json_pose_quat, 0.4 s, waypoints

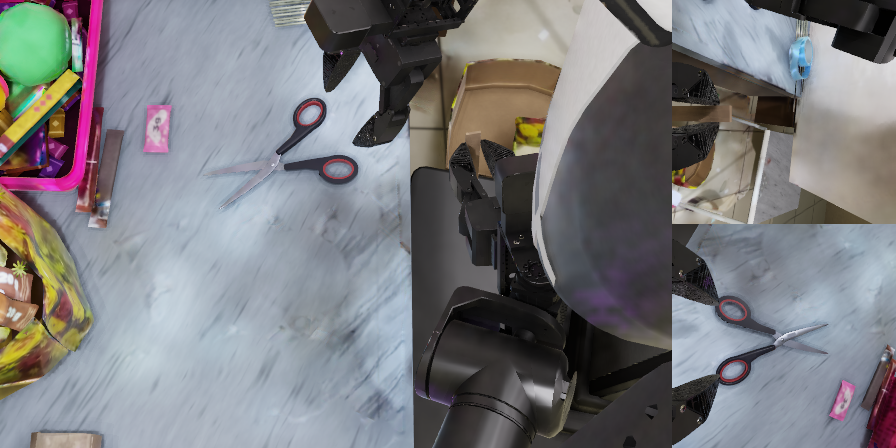R 274 -138 65, 35 26 -90, 60 -80 1, 70. L 114 -132 51, 28 -82 -50, -94 -34 4, 16. Camera 202 263 966, 6 -28 -96, -98 -20 0
{"right": {"position": [0.274, -0.138, 0.065], "rotation": [0.069, -0.924, -0.309, -0.215], "gripper": 0.070}, "left": {"position": [0.114, -0.132, 0.051], "rotation": [0.300, 0.716, -0.489, 0.398], "gripper": 0.016}}

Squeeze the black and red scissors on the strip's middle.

{"right": {"position": [0.274, -0.137, 0.065]}, "left": {"position": [0.099, -0.138, 0.053], "rotation": [0.287, 0.706, -0.427, 0.486], "gripper": 0.002}}
